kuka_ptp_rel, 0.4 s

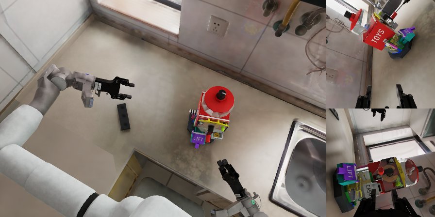R joints 20 73 -71 -109 -41 -14 -47, 348 -107 138, 54 82 18, 6 -25 97, 30. L joints -122 90 136 -81 -44 -60 -52, 412 349 235, 38 -87 -30, -62 0 -78, 47. Camera 99 26 1024, 36 19 -91, 47 -88 0

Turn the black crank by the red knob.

R: PTP_REL {A1 0.00, A2 0.01, A3 0.01, A4 -0.06, A5 0.02, A6 0.05, A7 0.08}
R: GRIP(30.1)
L: GRIP(47.4)
